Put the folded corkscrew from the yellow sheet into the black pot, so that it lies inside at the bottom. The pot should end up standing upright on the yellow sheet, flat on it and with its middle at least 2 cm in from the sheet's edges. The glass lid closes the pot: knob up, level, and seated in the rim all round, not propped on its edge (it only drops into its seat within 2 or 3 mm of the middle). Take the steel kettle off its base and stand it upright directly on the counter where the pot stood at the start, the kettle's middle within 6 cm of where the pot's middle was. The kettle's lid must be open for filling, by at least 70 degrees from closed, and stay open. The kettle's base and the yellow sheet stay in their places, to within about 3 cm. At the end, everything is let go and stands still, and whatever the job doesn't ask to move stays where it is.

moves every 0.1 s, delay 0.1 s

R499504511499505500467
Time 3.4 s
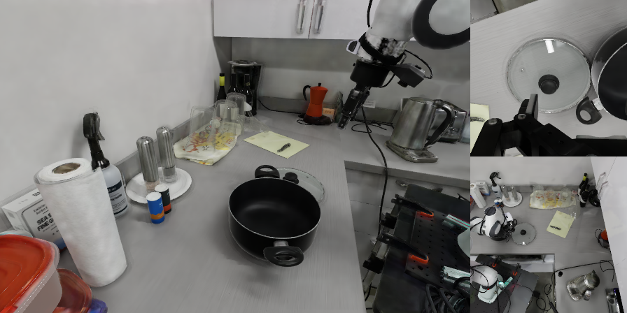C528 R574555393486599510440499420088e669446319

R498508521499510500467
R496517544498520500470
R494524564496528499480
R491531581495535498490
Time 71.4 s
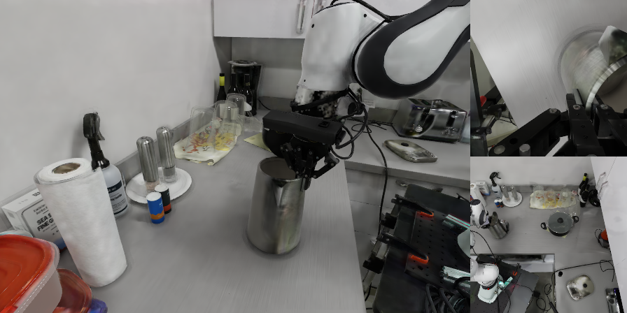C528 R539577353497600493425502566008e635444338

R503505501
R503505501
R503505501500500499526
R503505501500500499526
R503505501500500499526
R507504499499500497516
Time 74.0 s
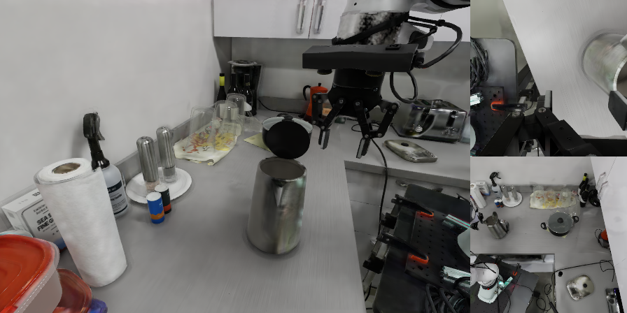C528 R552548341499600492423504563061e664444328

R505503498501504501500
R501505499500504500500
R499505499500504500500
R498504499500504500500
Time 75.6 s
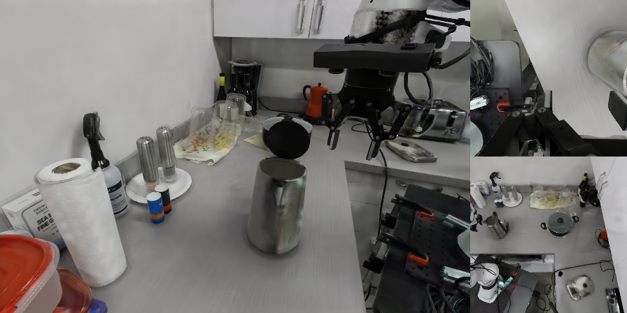C528 R554548340498600493425503566061e667445327

hold
hold
hold
hold
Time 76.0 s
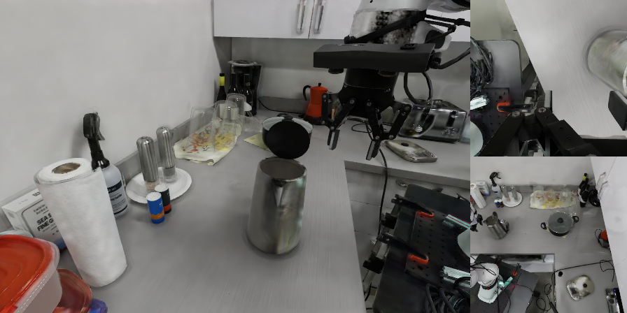C528 R554548341498600493425503567061e667445327

hold
hold
hold
hold
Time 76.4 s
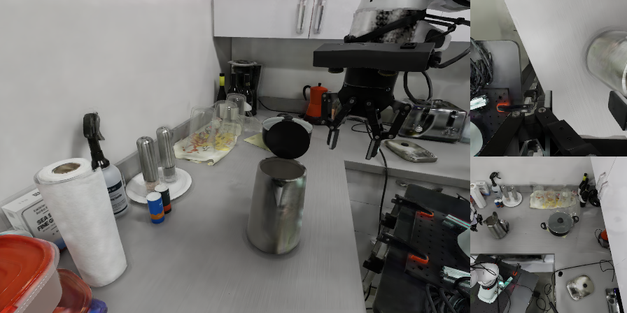C528 R553548341498600493425503567061e667445327

done
